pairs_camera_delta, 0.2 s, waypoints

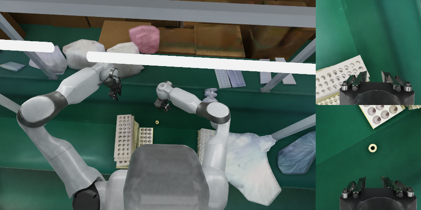R 34 45 1302, 0 43 90, -86 -46 22, 37. L -248 -46 1098, -1 43 90, 36 -84 41, 37. Camera 1280, 1 -43 -90

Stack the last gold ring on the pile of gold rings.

R: position x=-2 y=-2 z=-1 rotation rx=+0.3 ry=-0.1 rz=-0.2 grip=+1 | L: position x=+0 y=+0 z=+0 rotation rx=-0.1 ry=+0.1 rz=+0.0 grip=+1
